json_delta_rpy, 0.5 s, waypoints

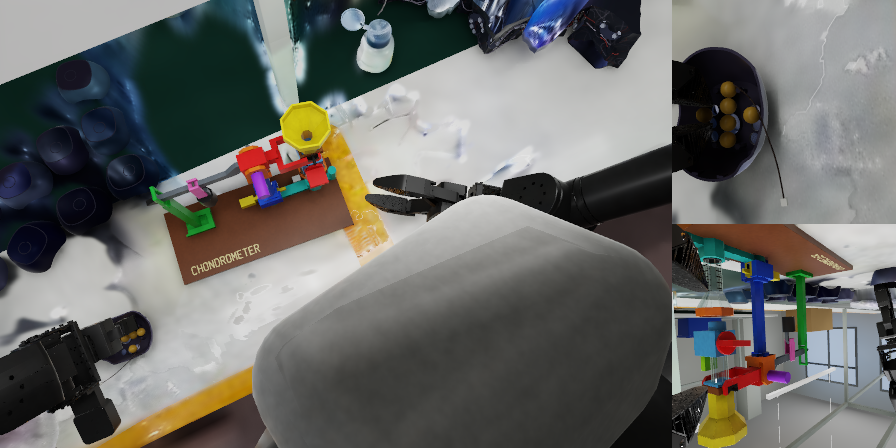R 323 -89 141, 50 86 8, -1 -8 100, 84. L 262 415 20, 21 1 -98, -2 100 0, 14. Camera 145 34 873, 19 -7 -98, -34 -94 0

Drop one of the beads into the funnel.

{"right": {"position": {"x": -0.2, "y": 0.5, "z": -0.1}, "grip": 0.90}, "left": {"position": {"x": -13.2, "y": -1.4, "z": 59.8}, "rotation": {"roll": 0.0, "pitch": -0.2, "yaw": 0.0}, "grip": 0.00}}
